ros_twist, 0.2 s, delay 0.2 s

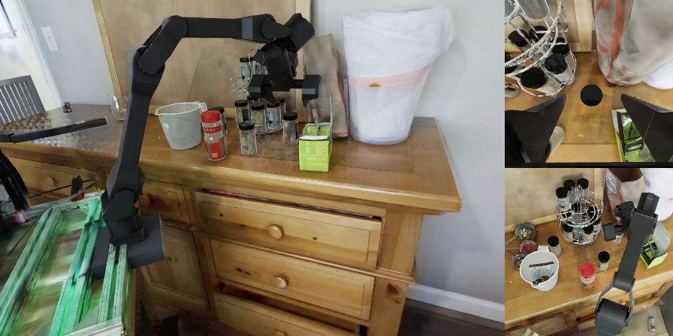R 475 144 126, 40 45 -80, 74 -68 -2, 86. Camera 134 -593 347, 25 85 -46, 94 -32 -9

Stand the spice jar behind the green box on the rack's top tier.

twist: {linear: {x: 0.005, y: 0.006, z: -0.031}, angular: {x: 0.00, y: -0.02, z: 0.01}}
gripper: {position: 0.064}
